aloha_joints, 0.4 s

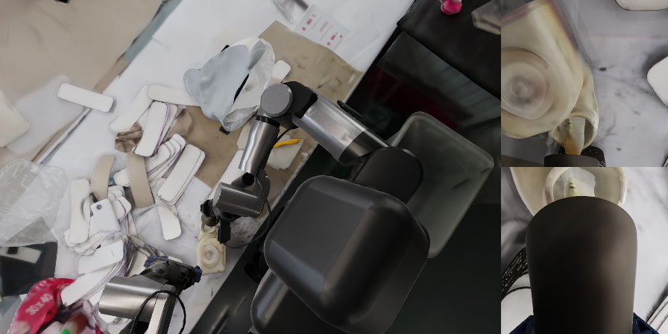R joints -78 -30 89 -113 135 -66 71, 296 72 131, 25 28 -93, 71 59 37, 47. L joints -93 93 -88 -136 -85 -70 97, 262 243 261, 1 1 -100, 94 33 1, 89. Camera 187 -4 1037, 9 -13 -99, -81 -58 0
[-1.624, 1.620, -1.528, -2.378, -1.477, -1.225, 1.690, 0.88, -1.366, -0.526, 1.551, -1.973, 2.348, -1.158, 1.242, 0.47]

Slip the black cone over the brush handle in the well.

[-1.624, 1.620, -1.528, -2.378, -1.477, -1.225, 1.690, 0.89, -1.342, -0.468, 1.569, -1.908, 2.375, -1.141, 1.245, 0.31]
